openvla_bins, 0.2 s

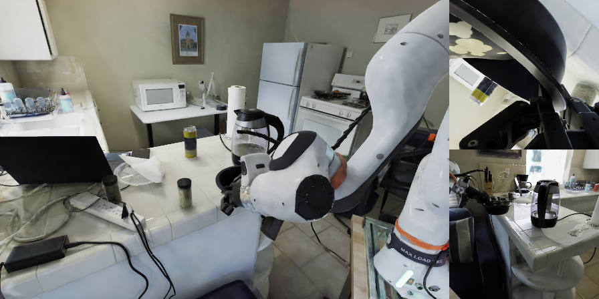R 7 123 638, -38 16 91, -56 75 -36, 14. Camera 1044, 3 -91 -42

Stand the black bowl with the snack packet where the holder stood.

105 113 157 128 107 119 1
